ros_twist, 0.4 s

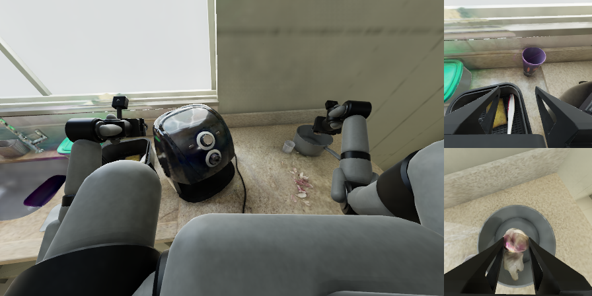R 614 -412 119, 61 -15 -78, -25 -97 0, 42. L 532 419 185, 82 6 -57, 7 -100 0, 65. Base. Camera 62 62 545, 70 0 -71, 1 -100 1

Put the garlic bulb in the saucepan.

right_twist: {linear: {x: 0.035, y: -0.040, z: -0.117}, angular: {x: 0.05, y: 0.39, z: -0.08}}
right_gripper: {position: 0.035}
left_twist: {linear: {x: 0.000, y: 0.000, z: 0.000}, angular: {x: 0.00, y: 0.00, z: 0.00}}
left_gripper: {position: 0.066}
cmd_vel: {linear: {x: 0.000, y: 0.000}, angular: {z: 0.000}}
